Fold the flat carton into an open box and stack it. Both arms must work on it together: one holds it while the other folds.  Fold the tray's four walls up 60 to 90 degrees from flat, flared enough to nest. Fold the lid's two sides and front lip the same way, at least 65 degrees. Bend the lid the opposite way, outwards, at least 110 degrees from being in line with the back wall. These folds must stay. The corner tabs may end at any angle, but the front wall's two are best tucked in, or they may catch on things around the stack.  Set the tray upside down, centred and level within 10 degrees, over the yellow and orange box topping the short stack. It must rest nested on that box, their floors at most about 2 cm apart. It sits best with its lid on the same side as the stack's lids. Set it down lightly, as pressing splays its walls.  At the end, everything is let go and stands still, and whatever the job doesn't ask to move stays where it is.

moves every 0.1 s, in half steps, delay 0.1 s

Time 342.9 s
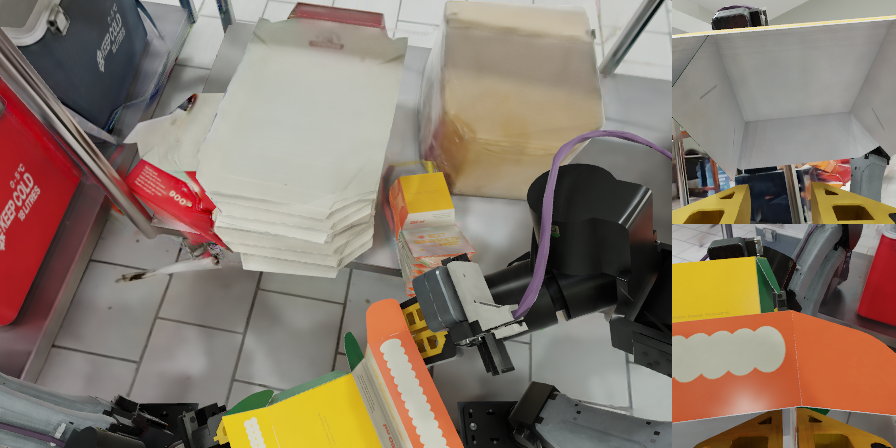C564 R509603272409535477475497597001 L485616251581448529540512409023

R499508575497534505499 L491470533451502478500
R501506576498534508499 L491462533450500474500
R500506571498532508499 L492460531454500475500
R499504557499524506499 L493466523464500476500
R496502550501520506499 L491466523468500477500
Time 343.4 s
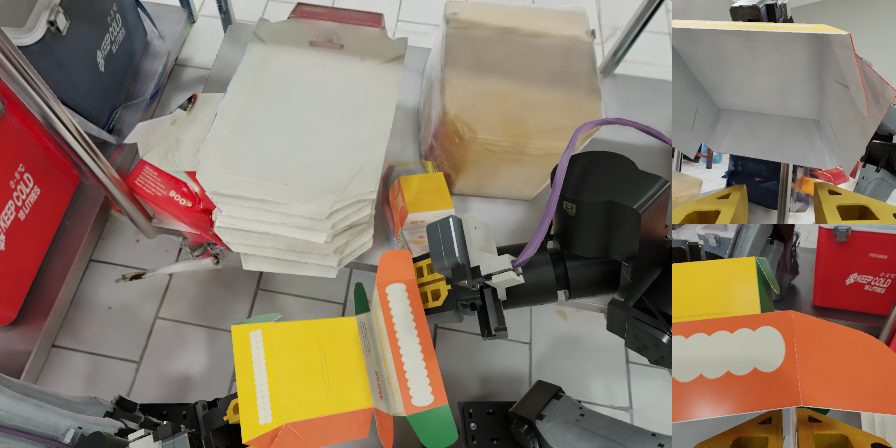C564 R511604284406533497496500600001 L486615257578454542541486410025

R497504546501518506499 L494466521471500480500
R499506547501518504499 L496464520473500480500
R498504542501516504499 L495464515477502481500
R498502538501514504499 L499470514481500484500
R497504536501514504499 L499474514484500487500
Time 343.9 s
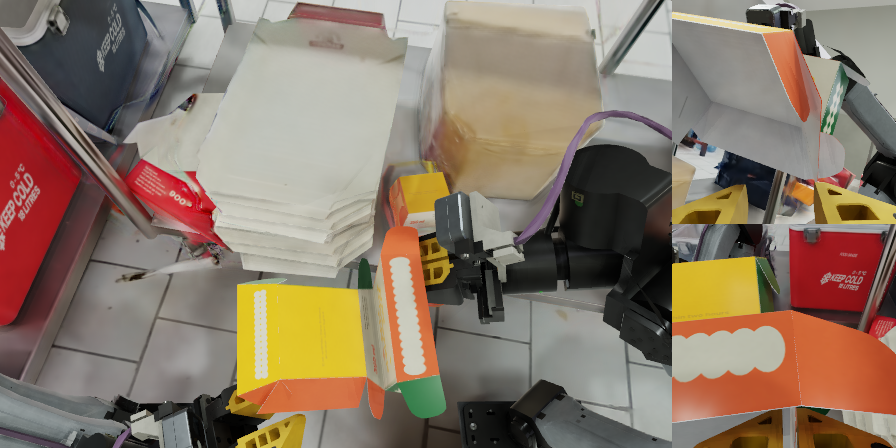C564 R512605289405531504505501600001 L486614260575455548539471413025

R499506536501514504499 L499474514486498487500
R499506536504512503499 L499472516486498487500
R498504532504510503499 L500474512488498487500
R495502525504508503499 L498474510492500488500
R494504521504506503499 L497476505496500491500
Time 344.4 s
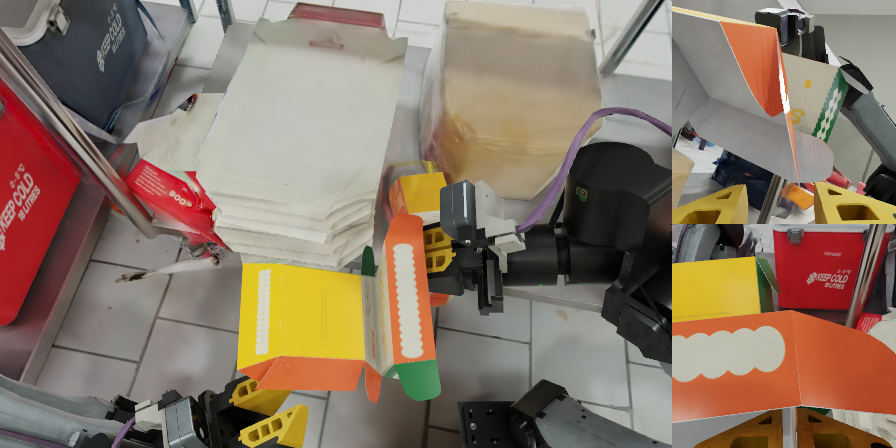C564 R513605292405531508509501600001 L487613262574457552538464415025

R494504521502506502499 L495474505498500491500
R494504519 L495474503498500491500
R494504519 L495474503498500491500
R495502515 L495478503499500494500
R496502511 L495484503
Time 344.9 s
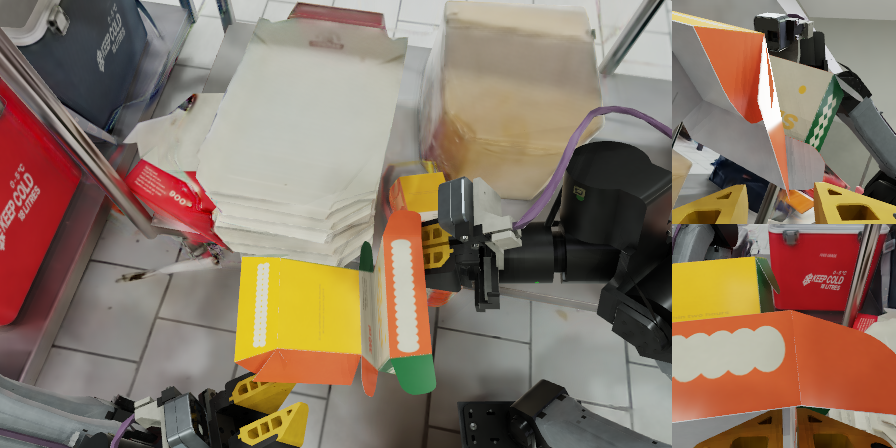C564 R512606294405530510511501599001 L486611262573456552538462416025

R499498506 L498492502
R499500504 L498494500
L498494498
L498494498
L498496498
